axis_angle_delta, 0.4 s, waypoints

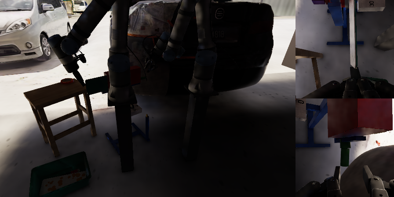R 368 24 637, 34 38 -86, 81 34 47, 36. L 178 482 634, 15 -31 -94, -92 -38 -2, 0. Camera -888 276 1096, 85 -18 -49, -20 -98 0

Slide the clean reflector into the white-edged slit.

right position: 0.0 0.0 0.1; rotation: 0.31 -0.87 -0.39 0.8; gripper: 3.6
left position: 0.4 -0.9 0.0; rotation: 0.87 -0.50 0.03 0.5; gripper: 0.0
